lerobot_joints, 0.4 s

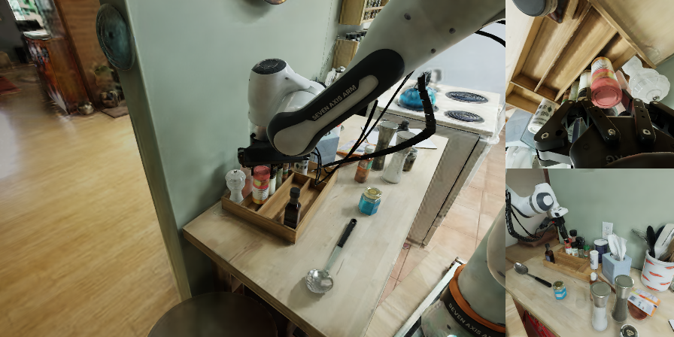R joints 6 2 10 -132 -21 144 62, 551 124 138, 23 -15 -96, 52 85 -1, 54. Camera 40 527 592, 67 -48 -56, -58 -81 0
{"j1.pos": 5.7, "j2.pos": 1.5, "j3.pos": 10.1, "j4.pos": -131.7, "j5.pos": -21.2, "j6.pos": 144.3, "j7.pos": 62.5, "grip.pos": 61}

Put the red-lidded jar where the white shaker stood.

{"j1.pos": 6.1, "j2.pos": -2.4, "j3.pos": 10.5, "j4.pos": -130.1, "j5.pos": -17.4, "j6.pos": 139.4, "j7.pos": 58.4, "grip.pos": 16}
